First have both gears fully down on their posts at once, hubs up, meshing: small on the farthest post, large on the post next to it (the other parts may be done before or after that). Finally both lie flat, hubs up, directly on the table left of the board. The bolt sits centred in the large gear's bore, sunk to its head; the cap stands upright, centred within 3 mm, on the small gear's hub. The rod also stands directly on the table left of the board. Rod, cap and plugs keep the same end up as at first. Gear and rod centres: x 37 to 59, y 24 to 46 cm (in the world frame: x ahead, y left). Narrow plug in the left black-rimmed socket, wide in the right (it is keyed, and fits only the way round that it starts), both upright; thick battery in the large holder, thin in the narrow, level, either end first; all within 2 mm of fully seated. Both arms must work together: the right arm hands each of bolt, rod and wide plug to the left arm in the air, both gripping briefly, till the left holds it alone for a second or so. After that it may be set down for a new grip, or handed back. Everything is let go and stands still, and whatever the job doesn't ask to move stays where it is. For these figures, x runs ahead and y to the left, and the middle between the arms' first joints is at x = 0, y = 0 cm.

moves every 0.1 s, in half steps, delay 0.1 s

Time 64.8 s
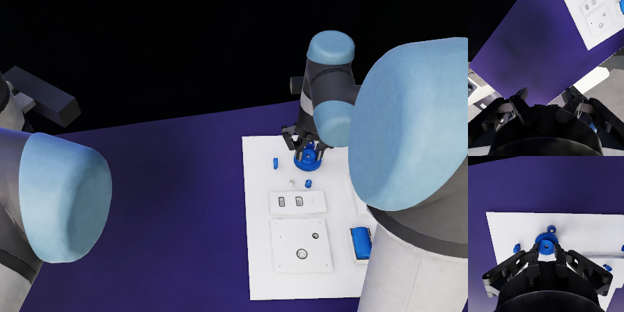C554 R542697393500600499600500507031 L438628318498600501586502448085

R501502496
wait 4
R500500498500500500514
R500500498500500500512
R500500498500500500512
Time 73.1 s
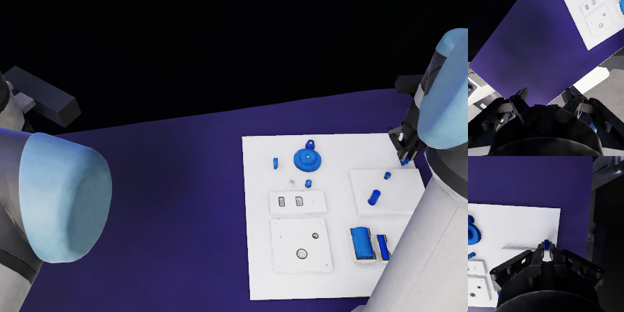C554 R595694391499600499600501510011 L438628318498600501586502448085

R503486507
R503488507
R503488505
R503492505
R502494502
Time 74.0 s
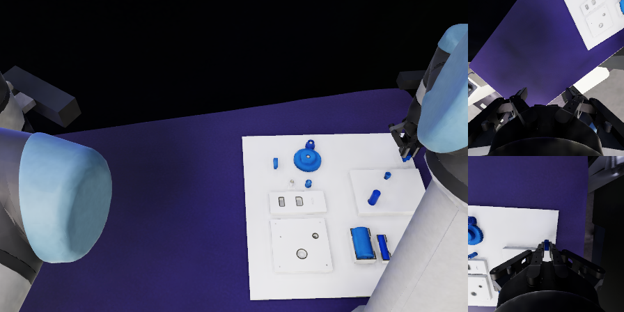C554 R595692392500600500600500510011 L438628318498600501586502448085

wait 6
L499506504500500498500
L502522513500502492500
L498544528500506482500
L495572544502508470500
L486600560506512458500
L474622570513516447500
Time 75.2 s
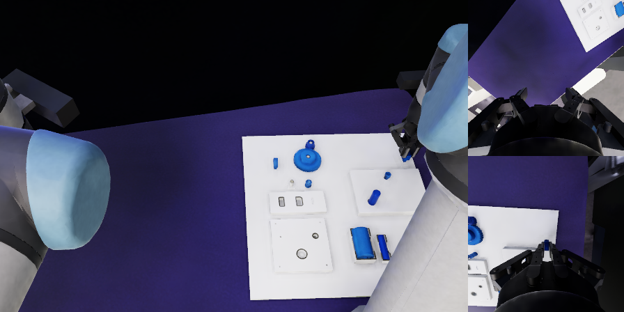C554 R595692392500600500600500510011 L438632321505600501585497447085

L456638575524518442500
L436644573535520438500
L416644563549520438500
L401636546560518443500
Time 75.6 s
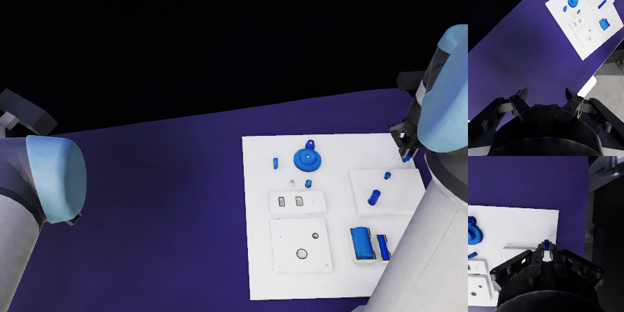C554 R595692392500600500600500510011 L434648330528596508578482440085

L391622525569516451500
L387606506574512458500
L393586487574508468500
L403568475570506477500
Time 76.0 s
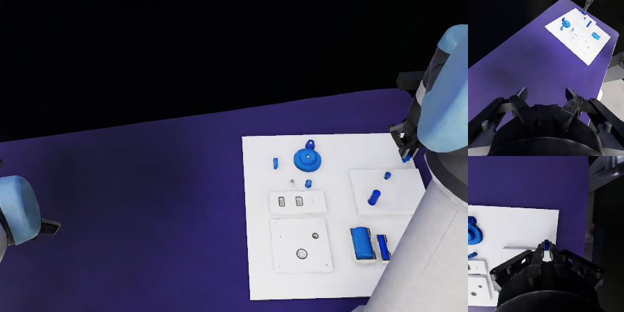C554 R595692392500600500600500510011 L422663335550582529569482430085

L420550470560502485500
L440534472547502491500
L462520478531500496500
L478512485519500498500
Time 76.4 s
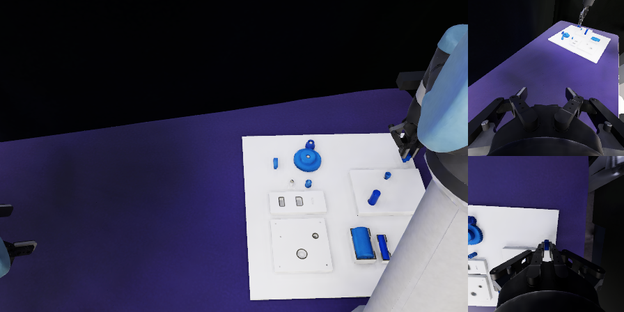C554 R595692392500600500600500510011 L412670332557568547567496426085

L489506492509500498500
L495504495
L498504498
hold
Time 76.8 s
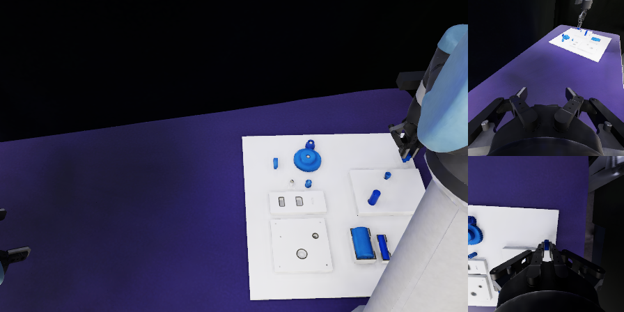C554 R595692392500600500600500510011 L410671331557564551567500425085

R496500501
R484500507500502502490
R464498515501506504490
R438496526501510506490
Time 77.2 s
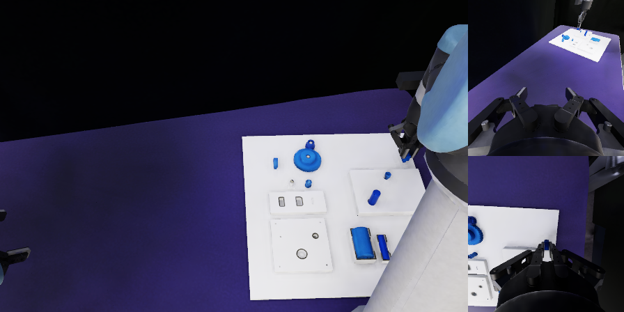C554 R594692392500600500600500509011 L410671331557564551567499425085

R409492537502514509490
R379488543504518513490
R352486548503522517490
R323484550502524519490
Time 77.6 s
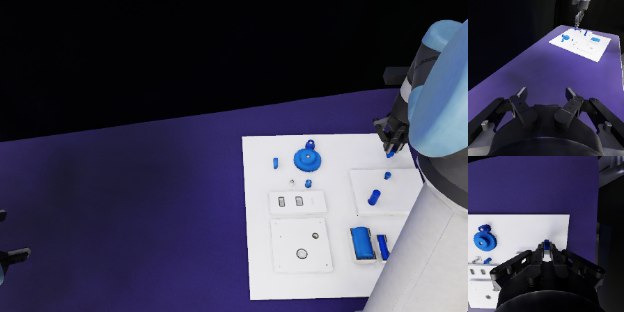C554 R585692396496600501600504504011 L410671331557564551567499425085

R297480547500528522490
R271478542497530524490
R249474531495534527490
R227472519490536529490
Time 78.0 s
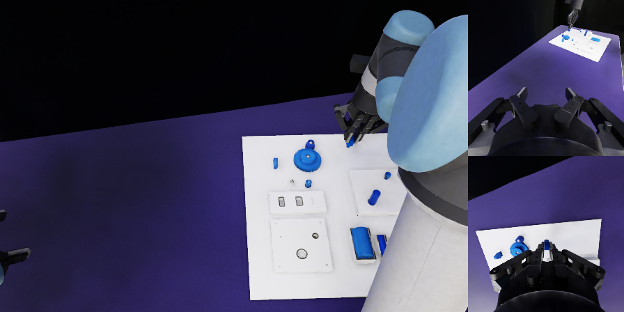C554 R562690401488599502599512492011 L410671331557564551567499426085

R286476510491528523490
R274474496487528524490
R261470481483528523490
R230466462478532526490
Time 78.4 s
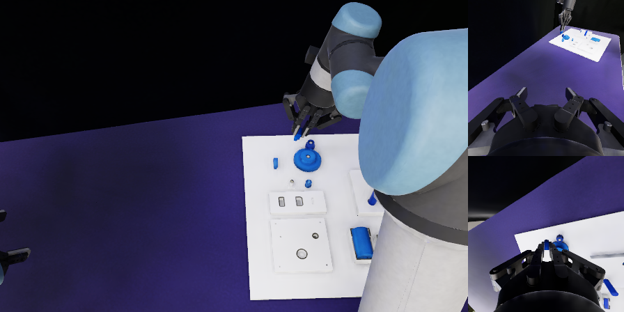C554 R533687403478597501595522479011 L410671331557564551567499426085

R282472467482526521490
R265468449478526520490
R255464431473528521490
R304470440476522516490
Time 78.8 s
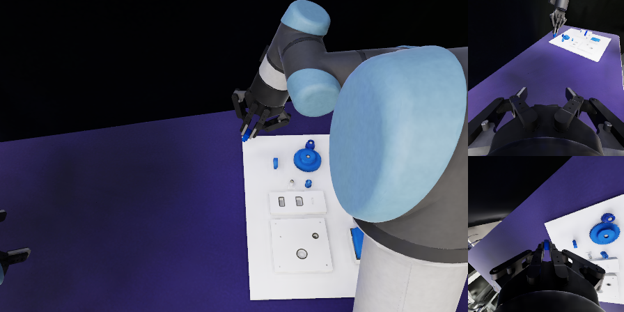C554 R505684398468595496589528465011 L410671331557564551567499426085

R283466420472524517490
R271464399466524516490
R317470417473520511490
R301466395467520510490
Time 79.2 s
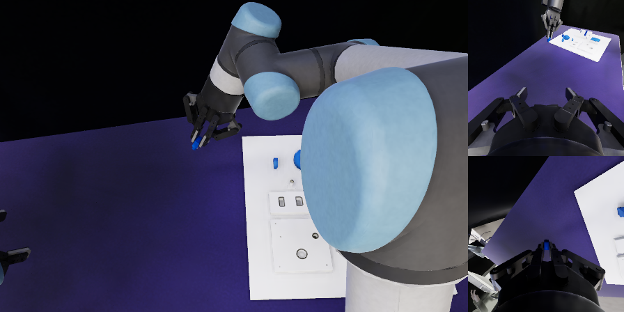C554 R479680389461591489583530453011 L410671331557564551567499425085

R294462377464522509490
R280458354460524508490
R326464380468518506490
R327464368464518505490
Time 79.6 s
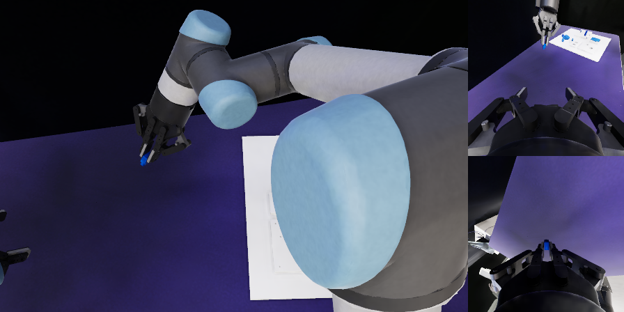C554 R455676376456587480577525442011 L410671331557564551567499425085

R334462359465516503490
R333460346461516500490
R337460337460516498490
R350460340462514496490
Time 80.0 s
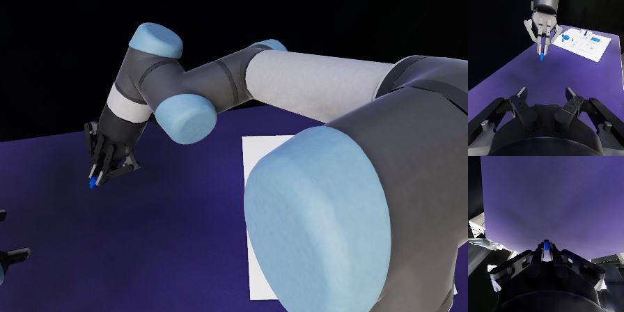C554 R434672359453583470572517433011 L410671331557564551567499425085

R369464351464514497490
R391468370470510496490
R415474393476508497490
R440480423482506496490
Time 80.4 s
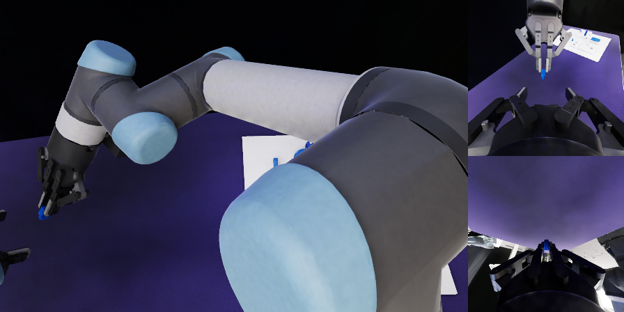C554 R418668341452579461568505427011 L410671331557564551567499425085

R461486449488504498490
R477492471494502499490
R487494485
R491496492
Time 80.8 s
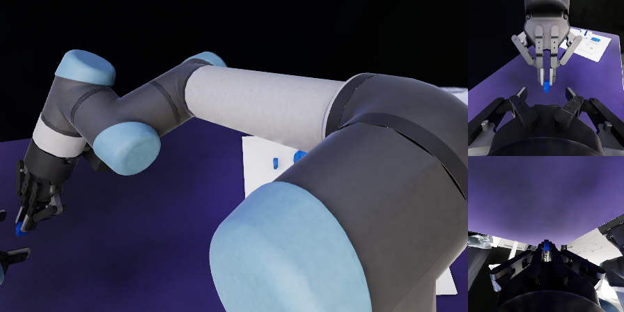C554 R413667334452577458567500425011 L410671331557564551567499425085

R493496496
R494496499
R494496499
R496498499
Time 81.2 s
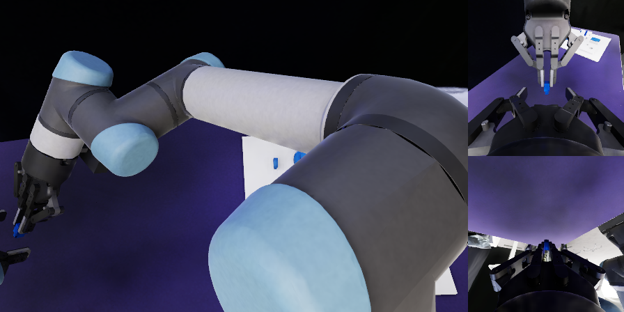C554 R412666333452577457567500425011 L410671331557564551567499425085

hold
hold
hold
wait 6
L498500500500500500460
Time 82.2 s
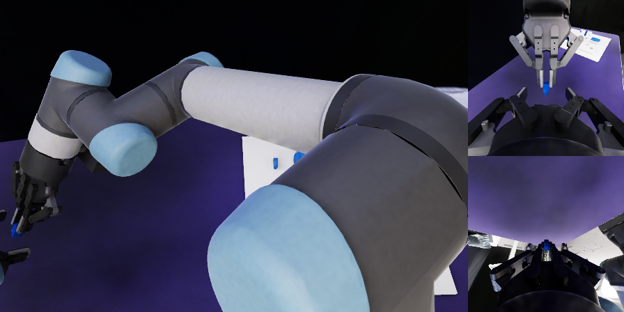C554 R412666333452577457567500425011 L410671331557564551567499425085

L498502500500500500460
L498504498500500500460
L496504497500500500460
L496504497500500500460
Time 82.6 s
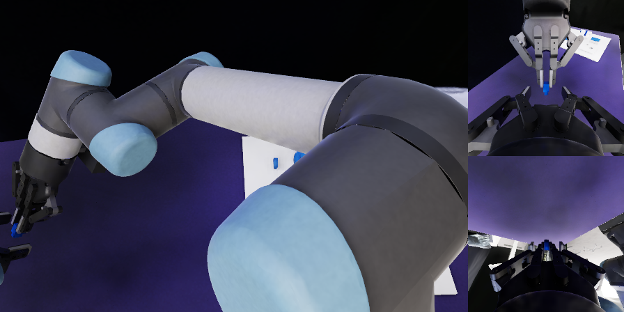C554 R412666333452577457567500425011 L410671331557564551567500425062

L496504497500500500470
L498504498500500500479
L498502498500500500481
L498502498500498500487
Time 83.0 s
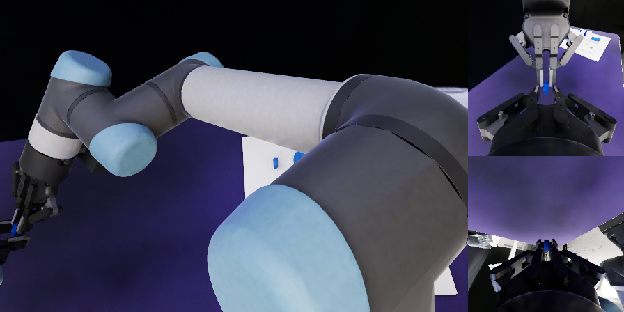C554 R412666333452577457567500425011 L410671331557564551566500425027

L498502498500498500493
L498502498500498500489
L498502500500500500489
L498500500500500500492
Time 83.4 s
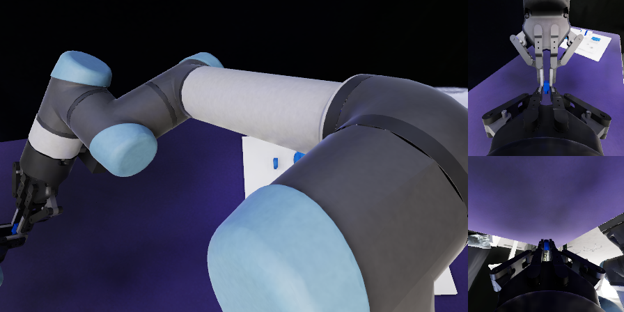C554 R412666333452577457567500425011 L409672331557564551567500426017

L500500500500500500492
L500500500500500500491
L500500500500500500491
L500500500500500500493
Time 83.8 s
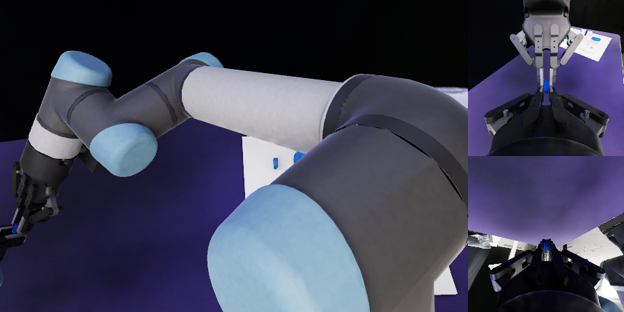C554 R412666333452577457567500425011 L409672330557564551567500426011

L500500500500500500493
L500500500500500500493
hold
R500498500500500500514
R500498500500500500513
R500498500500500500513
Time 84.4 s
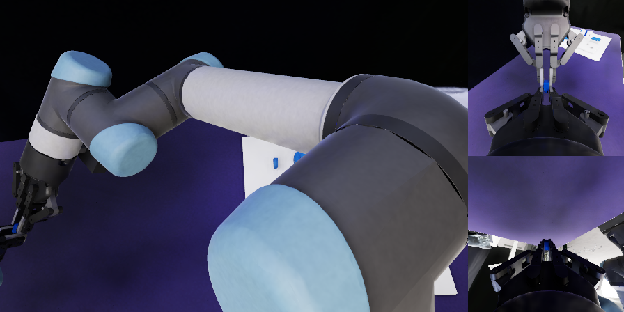C554 R412666333452577457567500425011 L409672330557564551567500426011

R500498500500500500513
R500500500500500500511
hold
hold
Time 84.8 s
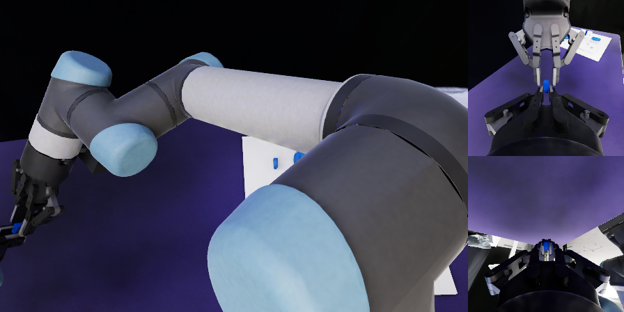C554 R412666333452577457567500425024 L409672330557564551567500426011

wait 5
R500500500500500500493
R500500500500500500493
R500500500500500500489
R500500500500500500489
R500500500500500500489
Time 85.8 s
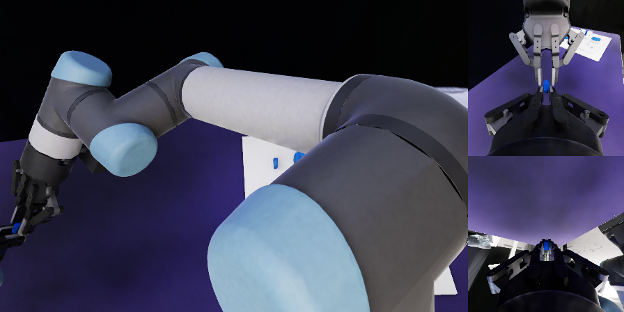C554 R412666333452577457567500425018 L409672330557564551567500426011

R500500500500500500492
R500498500500500500489
R500498500500500500491
R500498500500500500493
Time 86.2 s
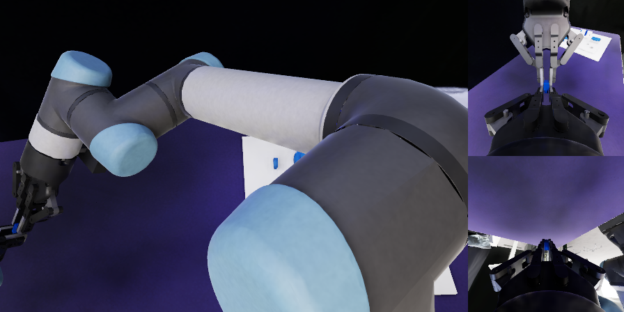C554 R412666333452577457567500425011 L409672330557564551567500426011

R500498500500500500493
R500500500500500500493
hold
L500500500500500500540
L500500500500500500540
L500500500500500500540
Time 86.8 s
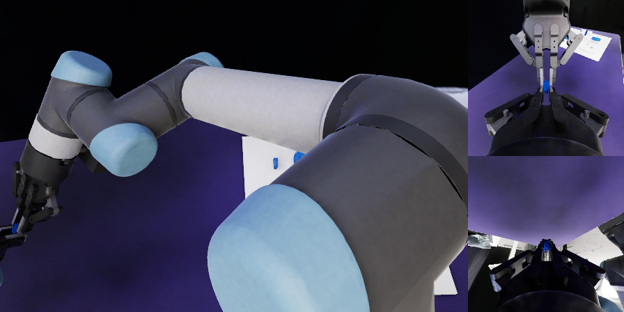C554 R412666333452577457567500425011 L409672330557564551567500426011

L500500500500500500540
L500498500500500500540
L500498500500500500540
L500498500500500500534
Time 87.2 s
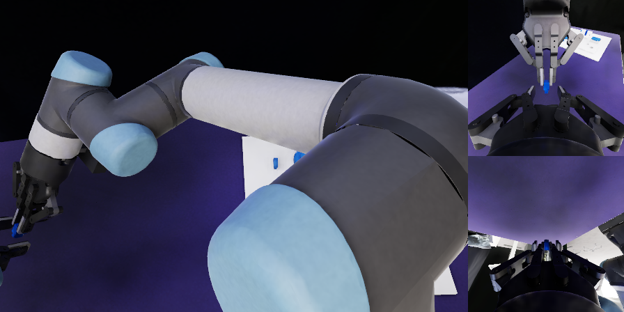C554 R412666333452577457567500425011 L409672330557564551567500426051

L500498500500500500534
L500498502500500500521
L500498502500500500506
hold
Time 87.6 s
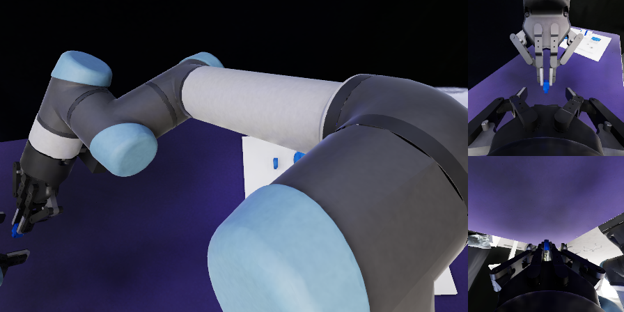C554 R412666333452577457567500425011 L409672330557564551567500426085

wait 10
R505502503
R519508516504496499490
R542518533511494498490
R571530553519488496490
R604544574528484491490
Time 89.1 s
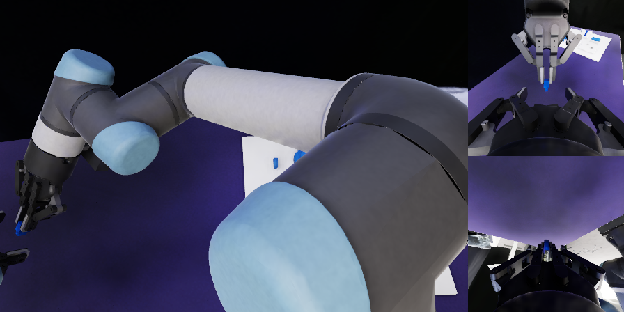C554 R414667335453578458568501426011 L409672331557564551567500426085

R635554590533478488490
R667562603538472485490
R697568609540466482490
R723570610541460478490
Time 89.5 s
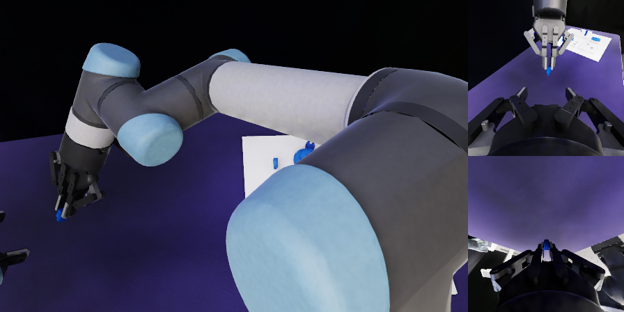C554 R429673345459585466574508433011 L409672331557564551567500426085

R679554583532468482490
R695554578529464477490
R710554571527460475490
R739556568526452471490
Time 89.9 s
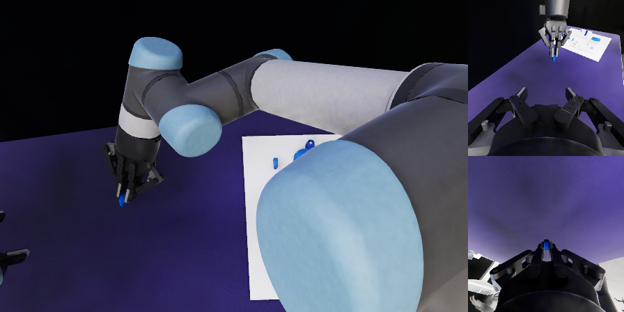C554 R452680357471592474584511446011 L409672331557564551567500426085

R694542551519462475490
R708540541516458473490
R718536533512454470490
R736536525509450467490
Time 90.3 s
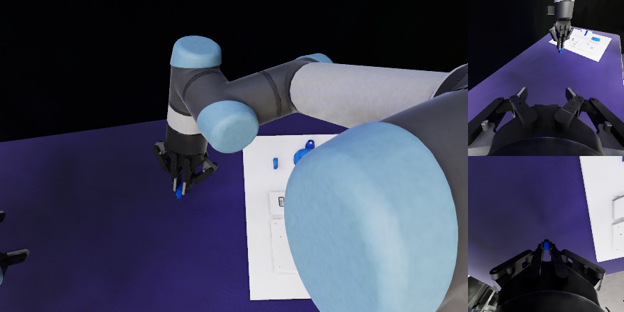C554 R478686365486597480593506463011 L409672331557564551567500426085

R746532516505446464490
R742528505501446465490
R727522496496450469490
R702516487493454472490
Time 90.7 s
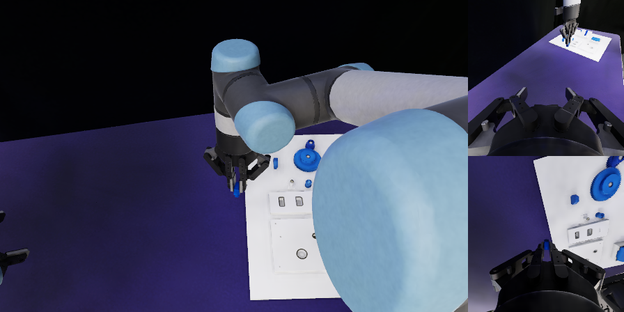C554 R510690368506598482599491486011 L409672331557564551567500426085

R673512483493460476490
R638508481492468480490
R601506483493476484490
R564504488494486491490
